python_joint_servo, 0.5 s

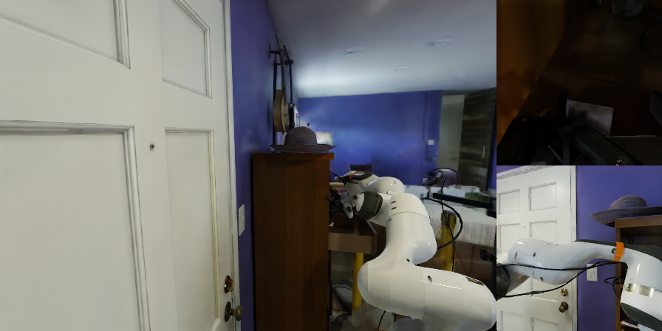R joints -86 60 20 -50 45 91 69, 655 401 -363, -41 80 -44, 88 47 5, 80. Camera -623 96 101, 87 47 -13, 47 -88 -3
arm.servo_j([-1.501, 1.056, 0.351, -0.864, 0.786, 1.596, 1.199])
arm.gripper.move(0.080)

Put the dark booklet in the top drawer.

arm.servo_j([-1.581, 0.617, 0.248, -1.417, 0.804, 1.887, 1.261])
arm.gripper.move(0.081)
